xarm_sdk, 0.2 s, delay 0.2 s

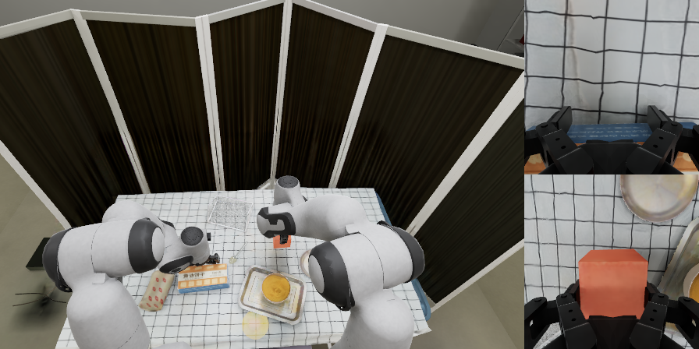R 519 -124 133, 1 -2 -100, -100 -6 -1, 61. L 440 204 20, 18 4 -98, 9 -100 -2, 85. Camera -102 -3 1133, 69 -3 -72, -1 -100 3
right.set_servo_cartesian([519.1, -124.2, 132.8, -179.6, -0.9, -86.4])
right.set_gripper_position(613)
left.set_servo_cartesian([439.9, 204.1, 20.5, -178.8, -10.5, 5.2])
left.set_gripper_position(849)

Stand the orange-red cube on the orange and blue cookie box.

right.set_servo_cartesian([474.5, -61.1, 143.9, -180.3, -0.1, -86.7])
right.set_gripper_position(217)
left.set_servo_cartesian([409.5, 199.0, 29.6, -179.9, -9.3, 2.1])
